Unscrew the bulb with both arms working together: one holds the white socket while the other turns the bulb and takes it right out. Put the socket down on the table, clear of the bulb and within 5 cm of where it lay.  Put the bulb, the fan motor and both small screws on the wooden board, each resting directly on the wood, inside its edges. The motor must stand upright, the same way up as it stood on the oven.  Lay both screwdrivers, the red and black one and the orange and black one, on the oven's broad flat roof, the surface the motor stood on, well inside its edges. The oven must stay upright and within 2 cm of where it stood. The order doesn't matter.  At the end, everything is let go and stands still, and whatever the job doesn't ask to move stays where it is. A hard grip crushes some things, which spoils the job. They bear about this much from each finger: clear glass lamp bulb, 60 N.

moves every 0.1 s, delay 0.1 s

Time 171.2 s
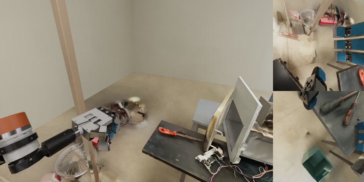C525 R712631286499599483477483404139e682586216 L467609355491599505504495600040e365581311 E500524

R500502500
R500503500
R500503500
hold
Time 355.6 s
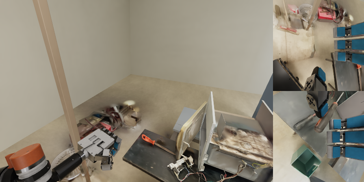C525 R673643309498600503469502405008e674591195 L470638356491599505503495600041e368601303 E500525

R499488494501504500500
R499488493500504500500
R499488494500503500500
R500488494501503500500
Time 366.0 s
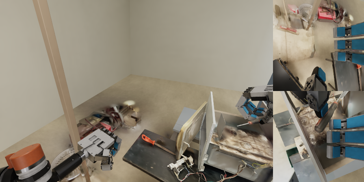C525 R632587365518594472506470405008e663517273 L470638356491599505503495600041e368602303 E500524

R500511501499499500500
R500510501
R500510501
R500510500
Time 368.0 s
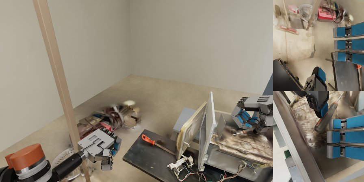C525 R632601366518594471507470405008e665523278 L470638356491599505503495600041e368602303 E500524

R500502500
R500502500
R500503500
R500503500
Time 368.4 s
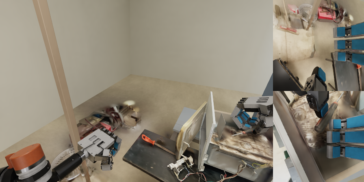C525 R632602366518594471507470405008e665524278 L470638356491599505503495600041e368602303 E500524

R500502500
R500502500
hold
hold
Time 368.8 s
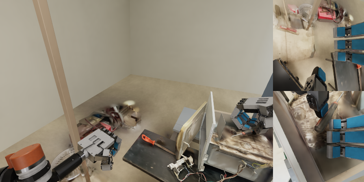C525 R632603366518594471507470405008e665524279 L470638356491599505503495600041e368602303 E500524

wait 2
R500506500
R500511500
R500511500
R500508500
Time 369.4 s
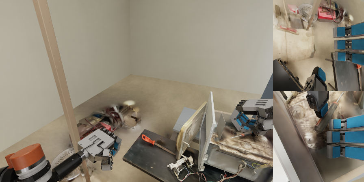C525 R632606367518594471507470405008e666525279 L470638356491599505503495600041e368602303 E500524

R500506500
R500503500500500500515
R500501500500500500515
R500501499500500500506
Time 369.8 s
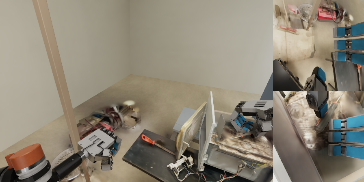C525 R632607367518594472507470405015e666526280 L470638356491599505503495600041e368602303 E500524

hold
hold
hold
R501500500500500499510
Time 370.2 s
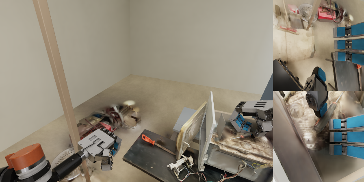C525 R632607367518594472507470405017e666526280 L470638356491599505503495600041e368602303 E500524

R502500500500500499510
R502499501500500500515
R502499501500500500512
R502500500500500500508
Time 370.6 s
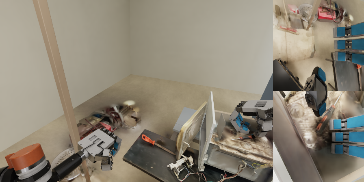C525 R632607367518594472507470405027e666526280 L470638356491599505503495600041e368602303 E500524

R501501500500500500505
R501495500500500499505
R501489500
R500486500
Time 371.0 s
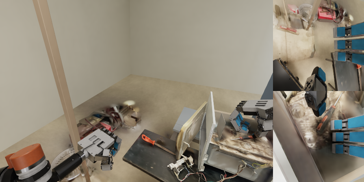C525 R633606367518594471507470405032e666525279 L470638356491599505503495600041e368602303 E500524

R500485500
R500485501
R500487501
R500493500
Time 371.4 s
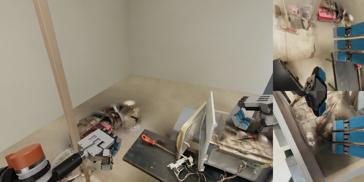C525 R633599367519594471507470405034e665523278 L470638356491599505503495600041e368602303 E500524

hold
hold
hold
R501494499
R502489498501500501500
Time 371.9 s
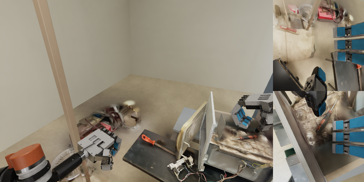C525 R633598367519594471507470405034e665522277 L470638356491599505503495600041e368602303 E500524

R502486498
R501486497501501500500
R501486497
R501486497502500501500
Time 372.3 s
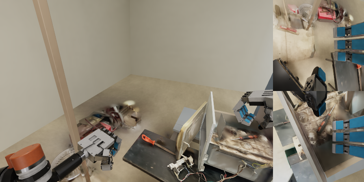C525 R633592366518595473506471404034e665520275 L470638356491599505503495600041e368602303 E500524

R502486498
R502488498
R503489497503501500500
R504488495504501501500
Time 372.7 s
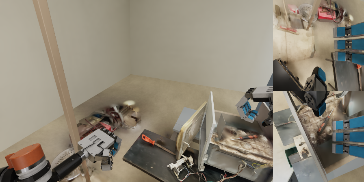C525 R634587364517595475506474404034e665518271 L470638356491599505503495600041e368602303 E500524

R504487493504501502500
R504488493504501501500
R504487493504501501500
R505488494504501502500
